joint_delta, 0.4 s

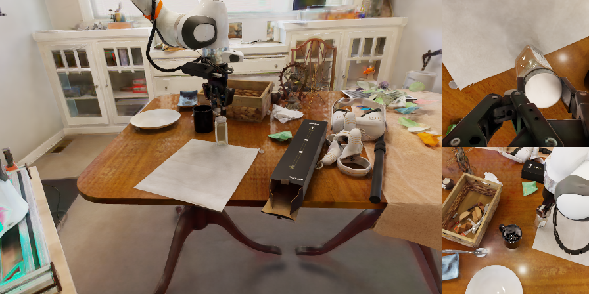R joints 11 35 -5 -99 6 137 -4, 669 72 133, 0 1 -100, -10 99 1, 42. Camera 135 -682 470, 51 72 -46, 80 -60 -4

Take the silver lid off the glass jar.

R504494495496496496503460
